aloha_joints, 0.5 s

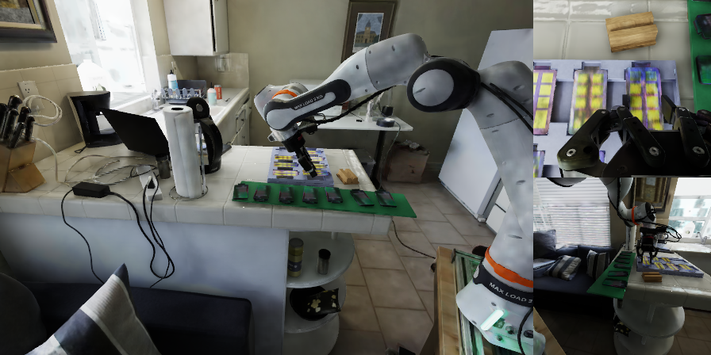R joints -6 37 2 -78 -20 85 -31, 581 -138 37, -50 -29 -82, -49 87 0, 48. Camera 225 698 460, 50 -74 -45, -83 -56 1
[-0.112, 0.644, 0.042, -1.362, -0.355, 1.486, -0.535, 0.54]

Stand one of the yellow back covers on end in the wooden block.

[-0.205, 0.355, 0.052, -1.628, -0.206, 1.721, -0.657, 0.09]
